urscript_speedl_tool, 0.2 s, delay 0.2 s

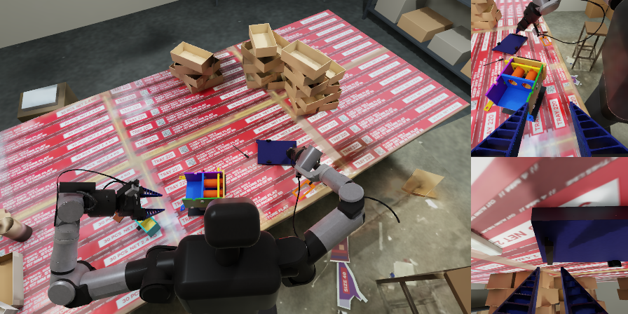R 280 1168 808, 3 77 64, -100 0 5, 31. L -290 900 404, 84 48 24, 29 -3 -96, 58. Camera 1220, -2 83 55, 100 3 0

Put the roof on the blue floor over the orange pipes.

speedl(in_tool([0.003, 0.001, 0.016, 0.00, 0.00, 0.00]), a=5) # right
rq_move(180) # right
speedl(in_tool([0.000, 0.000, 0.000, 0.00, 0.00, 0.00]), a=5) # left
rq_move(111) # left
